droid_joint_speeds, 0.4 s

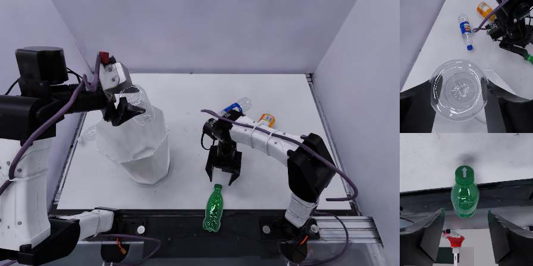R joints 44 104 80 -75 -12 56, 152 -64 98, -25 4 -97, -21 -98 2, 62. L joints -8 73 110 -71 48 45, 241 162 433, 46 -81 -37, -88 -36 -30, 56. Camera -110 10 854, 51 0 -86, 0 -100 0

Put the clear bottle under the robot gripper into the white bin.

[0.00, 0.00, 0.00, 0.00, 0.00, 0.00, 0.35, 0.06, -0.10, -0.56, 0.08, 0.06, 0.11, 0.47]
